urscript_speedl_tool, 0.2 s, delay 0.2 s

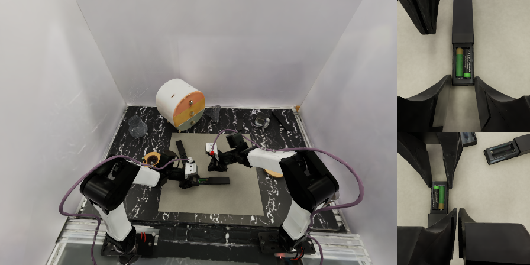R 28 750 380, -87 50 -2, -2 0 100, 4. L -30 795 338, 91 41 2, 2 1 -100, 33. Camera 817, -2 78 62, 100 3 0

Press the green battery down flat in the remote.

speedl(in_tool([0.000, 0.000, 0.000, 0.00, 0.00, 0.00]), a=5) # right
rq_move(246) # right
speedl(in_tool([0.036, -0.002, -0.017, 0.01, 0.00, 0.00]), a=5) # left
rq_move(82) # left
